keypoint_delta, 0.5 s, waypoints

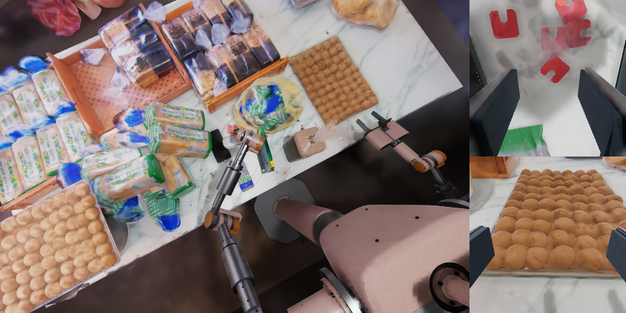R 624 917 312, -43 39 82, 89 0 46, 78. L 24 991 210, 1 99 11, 96 -4 27, 40. Camera 1048, 0 99 14, 100 0 0

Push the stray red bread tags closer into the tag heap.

R501502499503501502495502497 L481517478503481548528480591
